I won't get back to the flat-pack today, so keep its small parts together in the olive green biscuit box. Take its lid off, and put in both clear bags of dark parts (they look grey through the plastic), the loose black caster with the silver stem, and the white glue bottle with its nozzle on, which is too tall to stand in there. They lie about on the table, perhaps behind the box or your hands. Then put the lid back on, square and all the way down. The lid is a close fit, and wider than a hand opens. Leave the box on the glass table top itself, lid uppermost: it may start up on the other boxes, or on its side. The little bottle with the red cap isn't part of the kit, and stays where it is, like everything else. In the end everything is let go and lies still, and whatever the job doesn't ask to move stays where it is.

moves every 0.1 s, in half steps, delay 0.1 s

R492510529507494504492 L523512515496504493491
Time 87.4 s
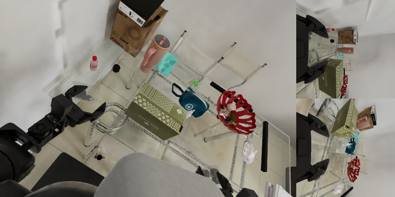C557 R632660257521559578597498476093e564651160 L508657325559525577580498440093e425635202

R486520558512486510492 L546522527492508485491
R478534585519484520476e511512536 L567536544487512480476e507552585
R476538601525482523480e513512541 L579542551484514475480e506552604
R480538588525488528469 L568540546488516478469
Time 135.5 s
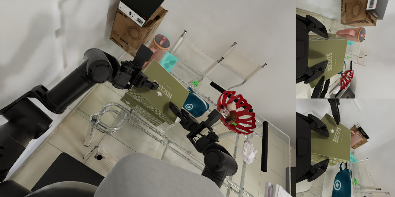C557 R601670333476548584588548498093e594645203 L566661357567559546569474433093e462642285

R471482508505494505500 L517502478496506499500
R471482508505494505500 L519502478495506496500
R471482508505494505500 L519502478495506496500
R471482508505494505500 L519502478497506497500
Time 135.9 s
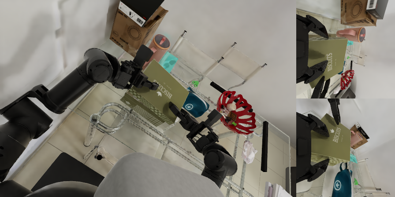C557 R601670333475548584588548498093e594645203 L566661356566559545569474433093e462642285

R471480508505494505500 L519500478497506497500
R471480508505494505500 L519500478497506497500
R468488512501494502500 L515510483493506494500
R464492517498494499500 L511520489490506491500
R460508516499492502500 L508538488491506495500
R461518514501492502500 L509548484493504496500
R464528509501494504500 L512550478495506496500
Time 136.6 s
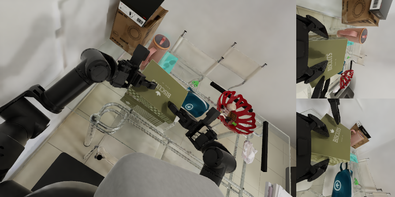C557 R601673335477550583589546497093e595645204 L566666358569558544568470433093e460642285

R465530505503494505500e507500490 L515550475494506498500
R463514515503494505500e509496498 L513530485494506498500
R459502522501492504500 L510514494494506498500
R456486529505492505500 L508502502
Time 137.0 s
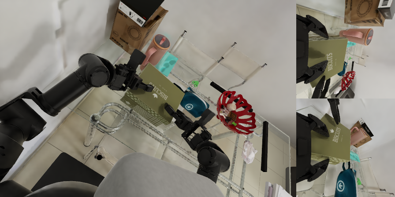C557 R600679336477552582589546496093e596645204 L564672359569559543568469433093e458642284

R459482528505494505500 L509500498
R463490521499494504500 L512514493493504496500
R464494517494494500500 L513524491488504492500
R465498515490494499500 L513532489482504491500e500494508
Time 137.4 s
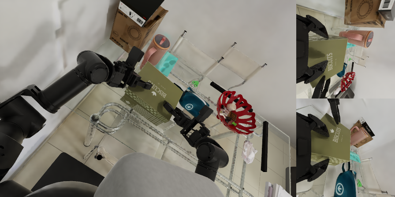C557 R599680338477555581589545495093e596643208 L563675362569559541568466434093e457641285

R462500516490494499500e512482532 L513534489480504490500
R464500519488494499500e513478535 L513536489482504491500
R465502515488492499500 L514536487482504491500
R465502513493492502500 L517530484485504494500
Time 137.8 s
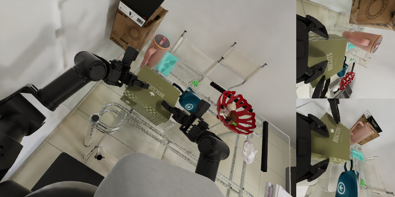C557 R598684339480564574591540490093e598640212 L563682363572560534566456439093e457640287

R466506509497494503500 L518526480489504495500
R468512503499494504500 L521524477493504494500
R468514502499494504500 L522526475493504494500
R468506503501496504500 L522516475493506496500
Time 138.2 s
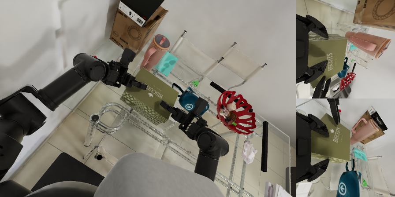C557 R598687339480567572592539489093e598639215 L562687363573561533566453441093e457640287

R467496505503496505500 L520508474495506496500
R467492505503494505500e504498499 L520508474497506497500
R469490506503494505500e506496502 L518508474497504497500
R469490506503494505500 L518506474494504498500
